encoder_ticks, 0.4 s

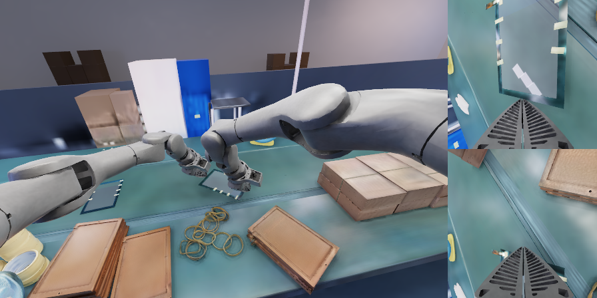R joints 22 10 -125 -52 -80 67 19, 500 -54 69, 46 -29 -84, -75 38 -54, 0. L joints 6 37 76 -65 20 0 -46, 611 153 70, 51 -23 -83, -73 40 -56, 0. Base. Camera -115 26 632, 87 3 -50, 1 -100 -4
2298,2164,631,1459,1139,2808,2268,0,2114,2468,2914,1304,2272,2052,1527,0,0,0,2048

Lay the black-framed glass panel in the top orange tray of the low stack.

2298,2163,631,1458,1139,2808,2269,0,2114,2468,2914,1304,2272,2052,1527,0,0,-20,2047
